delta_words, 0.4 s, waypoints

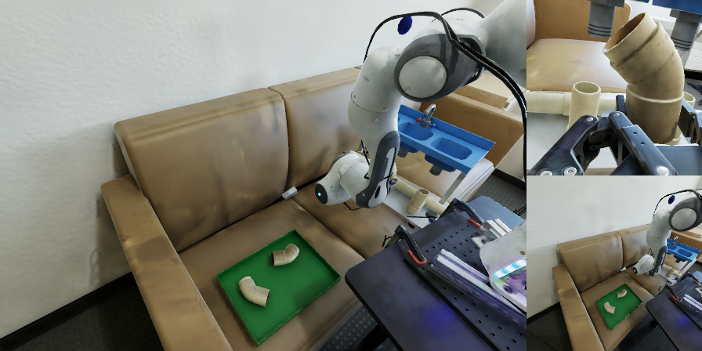R 523 611 728, 88 14 46, 48 -19 -86, 50. Camera 820, 5 66 75, 100 -7 0

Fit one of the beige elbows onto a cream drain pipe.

R right 51 down 16 away 116 tipnear 5 cw 2 tipright 9 close 41
